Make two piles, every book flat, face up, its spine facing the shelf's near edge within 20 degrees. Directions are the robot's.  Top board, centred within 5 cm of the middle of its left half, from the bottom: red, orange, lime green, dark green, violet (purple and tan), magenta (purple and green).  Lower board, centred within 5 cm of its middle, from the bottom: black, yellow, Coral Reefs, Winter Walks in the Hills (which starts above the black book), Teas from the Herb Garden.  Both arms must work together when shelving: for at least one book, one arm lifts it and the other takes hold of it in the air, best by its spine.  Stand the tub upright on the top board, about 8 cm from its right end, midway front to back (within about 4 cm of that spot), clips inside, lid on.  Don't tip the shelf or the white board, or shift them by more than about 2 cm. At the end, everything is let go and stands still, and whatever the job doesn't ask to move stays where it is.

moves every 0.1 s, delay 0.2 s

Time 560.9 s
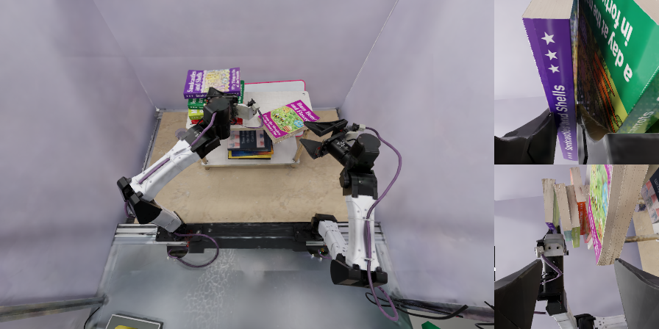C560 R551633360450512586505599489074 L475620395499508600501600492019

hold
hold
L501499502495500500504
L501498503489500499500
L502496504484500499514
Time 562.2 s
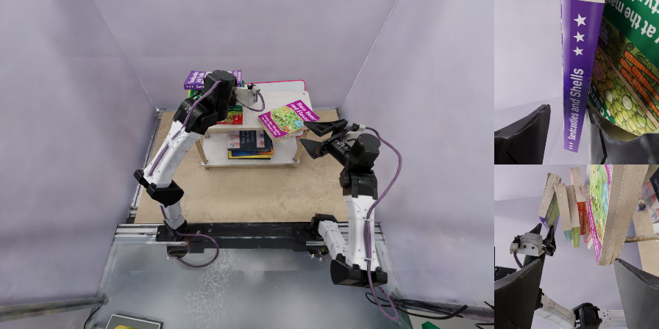C560 R551633360450512586505599489074 L475615396501531595504595469038

L496509467
L495515472498497501500
L497526477497496502500
L500526478497496503500
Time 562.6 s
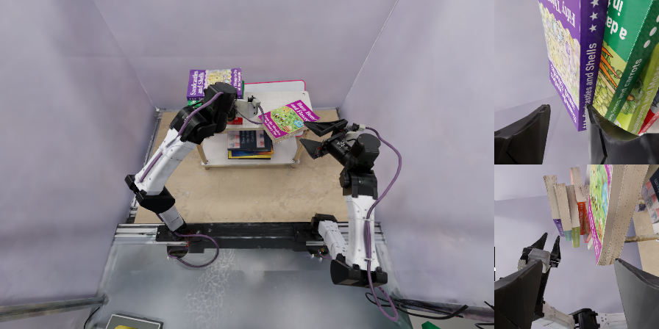C560 R551633360450512586505599489074 L475618385503534594503594466038

L503519479498497502500
L503511480499497501500
L500508482499497501500
L497509484498496502500
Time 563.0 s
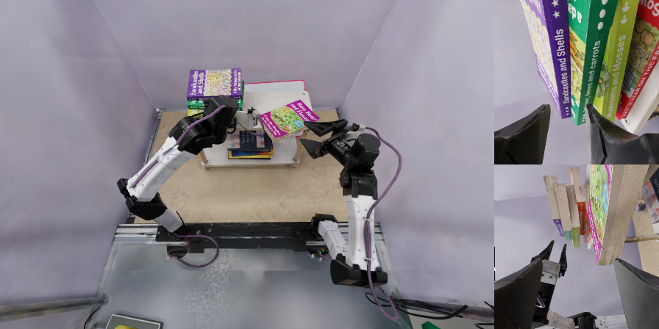C560 R551633360450512586505599489074 L476622379503535594502594465038

L496512486498496504500
L497514487497497505500
L497514487497497505500
L497513486497497505500
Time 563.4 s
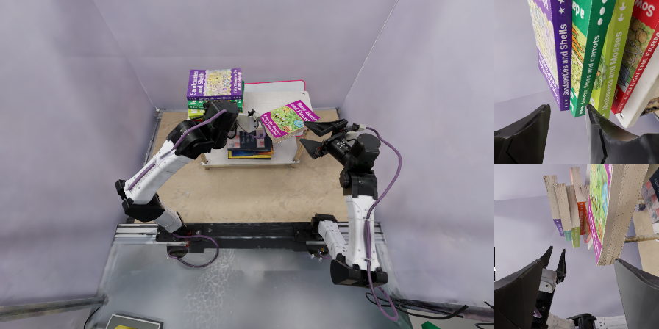C560 R551633360450512586505599489074 L476621376503534594505594466038

L497512488497497505500
L497513492497497506500
L496513495497497506500
L496512496497498506500
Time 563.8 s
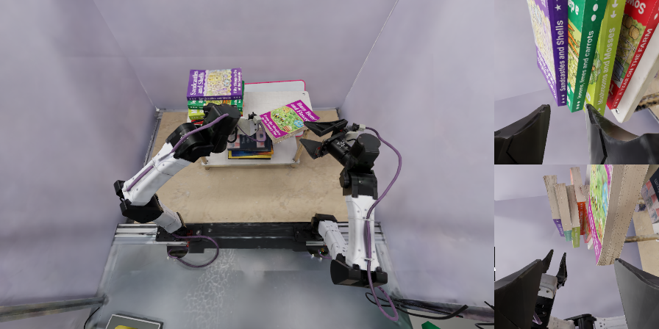C560 R551633360450512586505599489074 L476621373503534594505594466038

L497512496497498506500
L497512496497498506500
L498511497497498505500
L499508498498499504500
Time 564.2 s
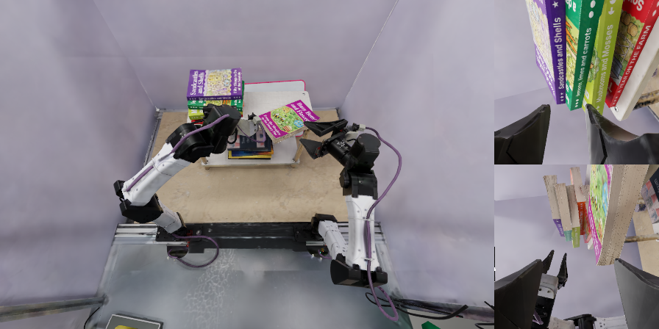C560 R551633360450512586505599489074 L475622372502535594504594465038

L500505499
L501503500
L502501501
L502500501
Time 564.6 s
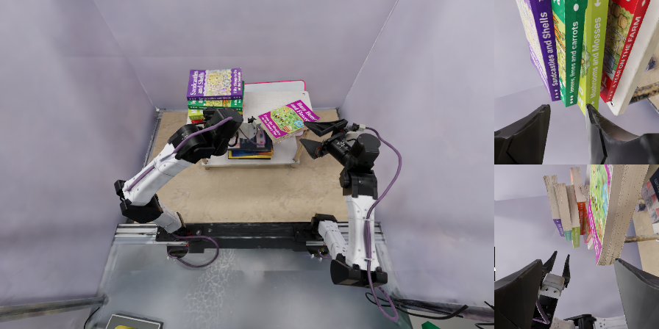C560 R551633360450512586505599489074 L475624371499536593501593464038

L502500501
L502500501
hold
hold
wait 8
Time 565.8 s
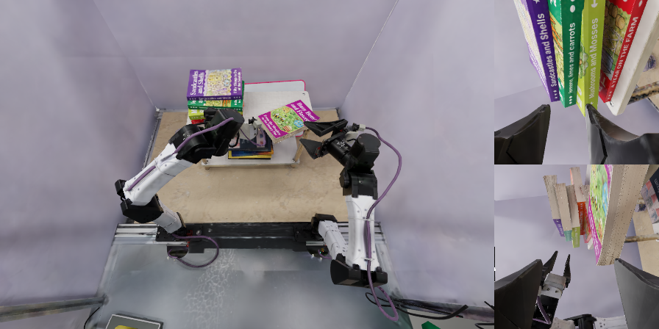C560 R551633360450512586505599489074 L475625372499536593501593464038

hold
R499509504
R497518508
R496526512
R496533515
R499523513
R501511509502503500500
R498502514503502501500
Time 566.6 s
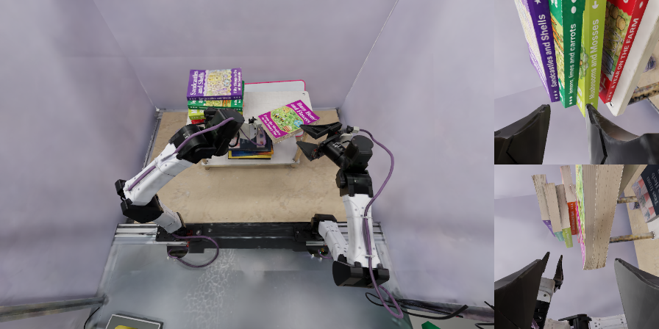C560 R549640362448514585505599487074 L475624372499536593501593464038

R493502520503502501500
R490504527
R490507530
R496505525500504502500
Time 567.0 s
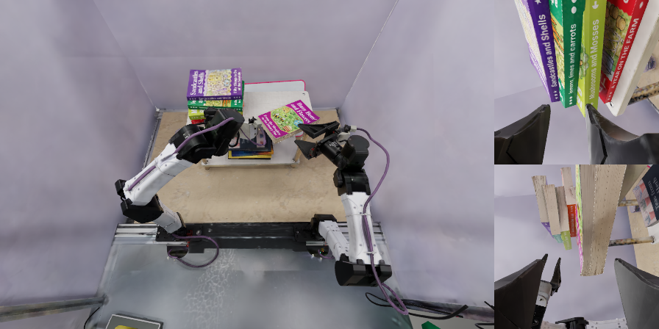C560 R546640366448512584506599490074 L475624372499536593501593464038

R497500521502504502500
R498497517503504502500
R496495515503503502500
R496497515502502502500
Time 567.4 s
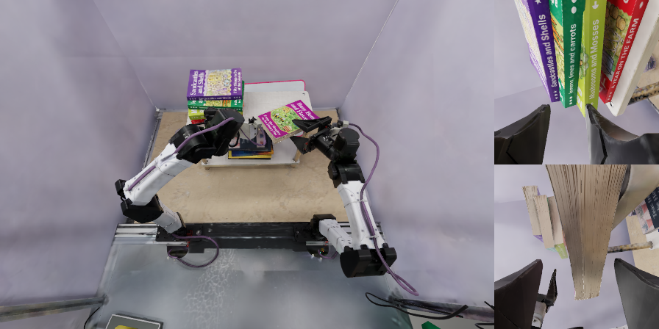C560 R544643373449514585506599488074 L475624372499536593501593464038

R498496511502502502500
R500493507502502502500
R501491504503502502500
R501489502503502502489
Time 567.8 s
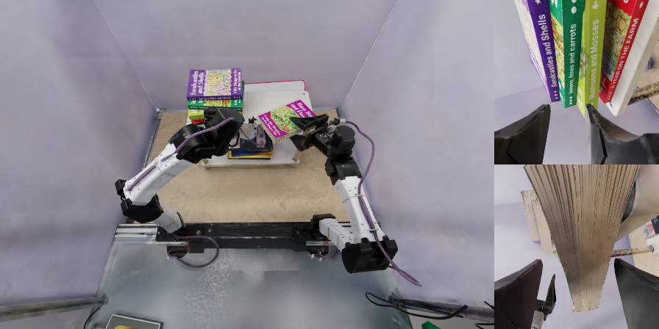C560 R543644376449514585506599487074 L475624372499536593501593464038

R501486501503502501489
R501486501503502501476
R500487501502501501483
R500494502501501501472
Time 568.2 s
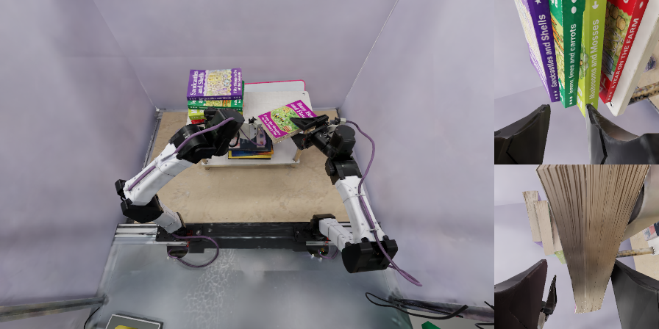C560 R543643376449513585506599488062 L475624372499536593501593464038

R500493502501501501483
R500490501502501502472
R500488501503501502483
R500487501503501502472
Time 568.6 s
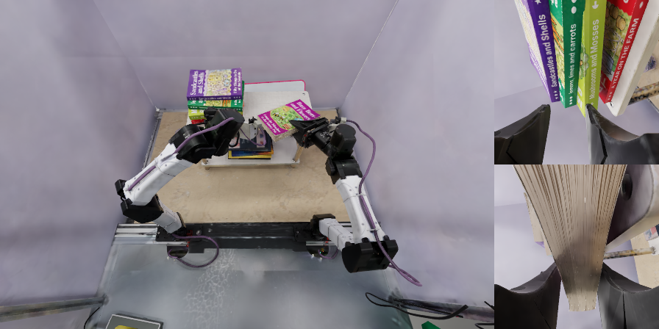C560 R543643376450514585506599487030 L475624372499536593501593464038

R500486501503501502478
R500486501504501502479
R500486501504501502479
R500486501504501502490
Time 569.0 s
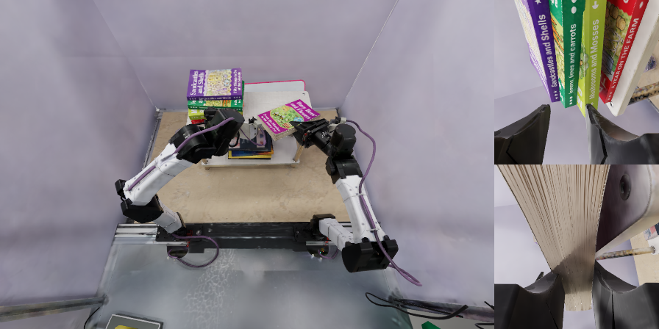C560 R543643376450515585506599486022 L475624372499536593501593464038

R500486501504501502490
R500487501504501502490
R500487501504501502490
R500488500504501501490
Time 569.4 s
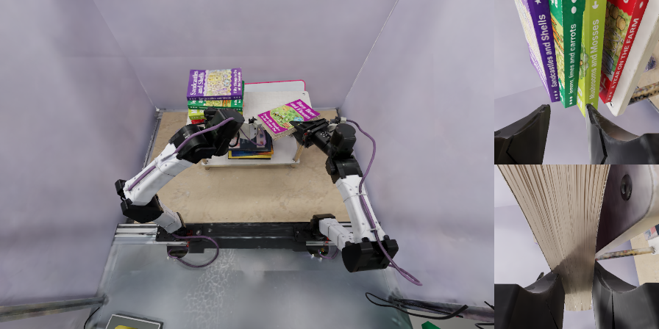C560 R543642376450515585506599486022 L475624372499536593501593464038

R500488500504500501490
R500490499504500500490
R500493499503500500490
R500495500
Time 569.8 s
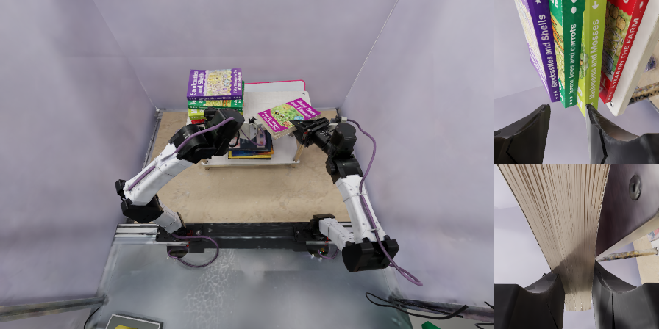C560 R543641376451514586505599487022 L475624372499536593501593464038

R500497500
R500497499
R500498499
hold
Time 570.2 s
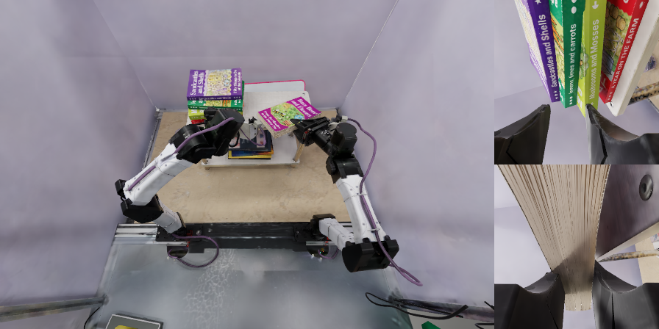C560 R543640376451513586505599488022 L475624372499536593501593464038

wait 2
R500485499 L499494497500507497500
R500471499 L498489494500515494500
R495464488501495501490 L497487489500522491506
R489471477499490502490 L494489486500525490506
